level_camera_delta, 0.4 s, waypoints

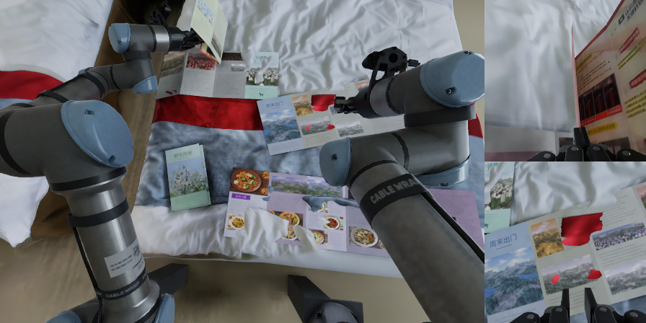R 262 557 318, -10 92 38, 99 13 -7, 18. L -171 655 679, 65 55 52, 70 -71 -12, 2. Camera 738, -4 96 29, 100 4 0

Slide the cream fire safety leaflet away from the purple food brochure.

R488568558497501505482 L492502611500487501498
